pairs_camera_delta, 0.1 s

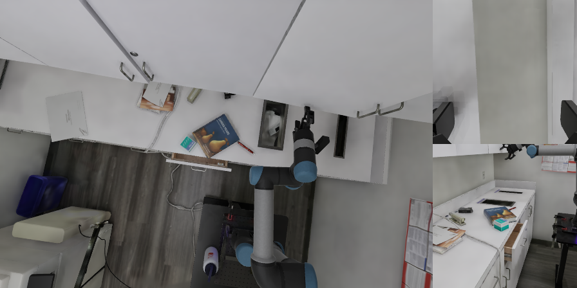R 369 -124 900, 19 -81 56, -11 55 83, 85. Camera 1349, 0 -10 -100

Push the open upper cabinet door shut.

position x=+2 y=-8 z=+1
